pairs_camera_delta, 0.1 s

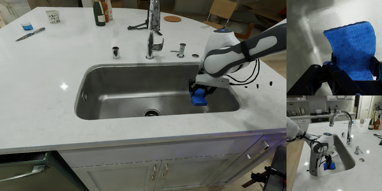R 297 5 792, -3 74 67, -98 -15 13, 54. Camera 464, 3 -72 -69

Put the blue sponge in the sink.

position x=-17 y=+22 z=+45 rotation rx=+1.3 ry=+0.2 rz=+0.4 grip=-39
